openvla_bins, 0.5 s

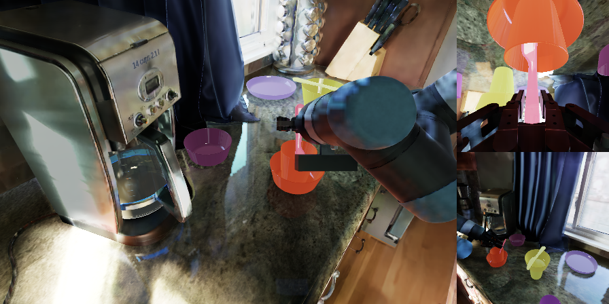R 153 -55 570, 1 -5 100, -100 0 1, 22. Camera 430, -1 -80 -59

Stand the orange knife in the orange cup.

128 121 95 128 128 128 151
